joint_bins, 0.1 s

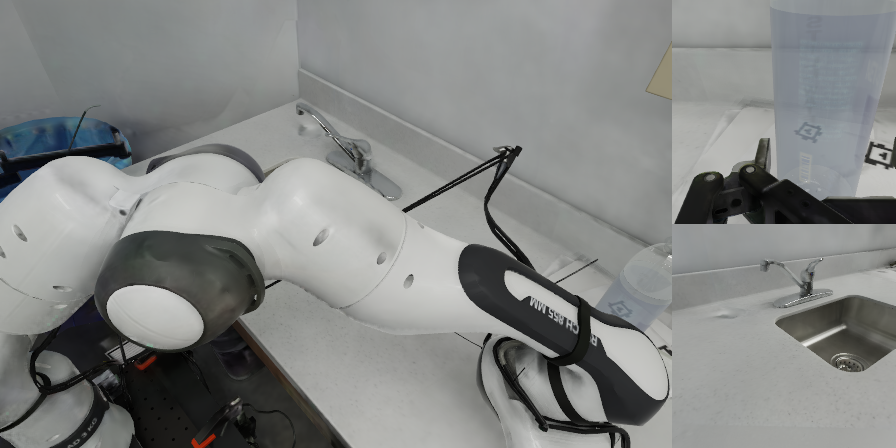R joints -40 46 -10 -85 112 125 51, 671 -526 102, 97 3 -23, 3 -100 -1, 88. Camera 103 -477 676, 51 51 -69, 71 -71 0

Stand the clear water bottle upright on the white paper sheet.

125 121 127 119 125 124 127 255
